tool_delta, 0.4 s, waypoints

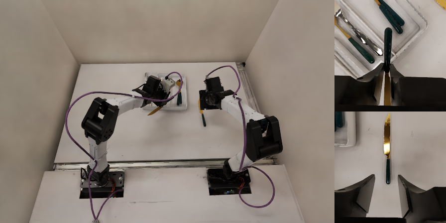R 220 840 542, -4 84 55, 100 0 9, 44. L -6 866 589, 55 69 47, 69 -5 -72, 10. Camera 954, 1 86 52, 100 -1 0

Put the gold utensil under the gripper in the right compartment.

R480502521502496500501 L572466537536516467490
